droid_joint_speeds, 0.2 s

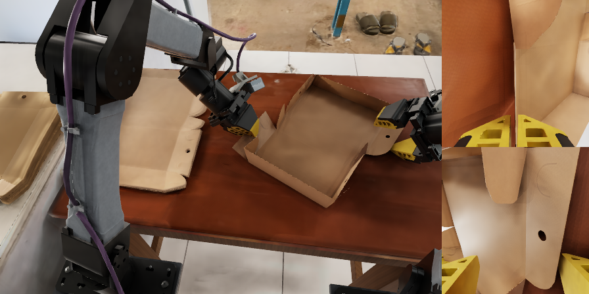R joints -22 102 53 -31 -42 13, 335 -249 35, 38 56 -74, -37 -64 -68, 59. L joints -13 123 79 -52 48 15, 323 27 28, -24 -71 -66, -33 -58 74, 1. Camera -84 -4 542, 57 15 -81, 15 -99 -8

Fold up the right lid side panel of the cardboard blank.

[0.08, -0.04, 0.02, 0.00, 0.00, 0.01, 0.35, 0.00, 0.00, 0.00, 0.00, 0.00, 0.00, 1.00]
